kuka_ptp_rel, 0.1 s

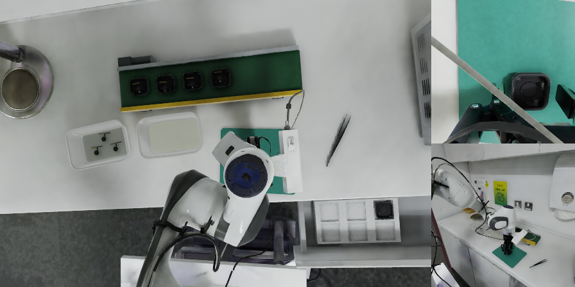R joints 6 5 -24 -132 5 137 -116, 488 -164 20, 0 0 -100, -100 -8 0, 65. Camera 549 -210 917, -1 17 -99, 0 -99 -17

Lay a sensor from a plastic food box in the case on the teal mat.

PTP_REL {A1 0.17, A2 -1.45, A3 -0.02, A4 0.45, A5 -0.91, A6 -1.64, A7 1.14}
GRIP(63.8)
